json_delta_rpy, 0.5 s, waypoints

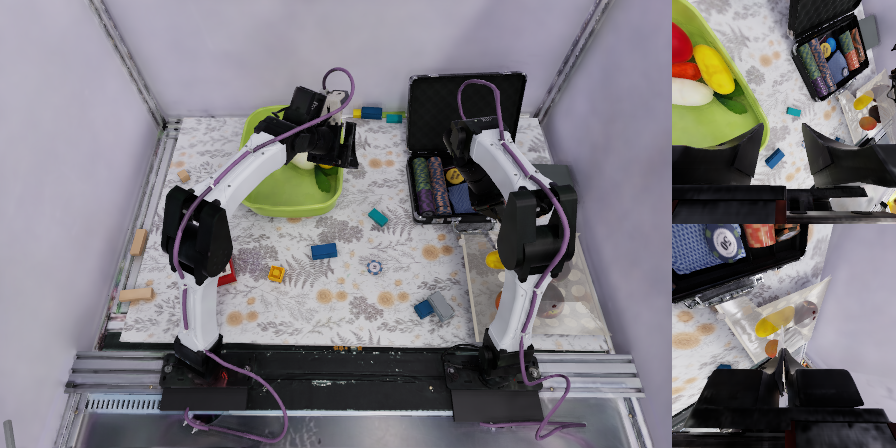R 315 -343 143, -4 -57 -82, -2 -82 57, 2. L 445 11 186, 48 -55 -68, -45 -82 35, 63. Camera -182 6 950, 51 2 -86, 1 -100 -2

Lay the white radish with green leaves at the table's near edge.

{"right": {"position": {"x": -0.8, "y": 0.1, "z": -0.2}, "rotation": {"roll": -0.1, "pitch": -0.3, "yaw": -0.5}, "grip": 0.00}, "left": {"position": {"x": 65.0, "y": 81.0, "z": -30.3}, "rotation": {"roll": 4.1, "pitch": 12.4, "yaw": 41.9}, "grip": 0.71}}
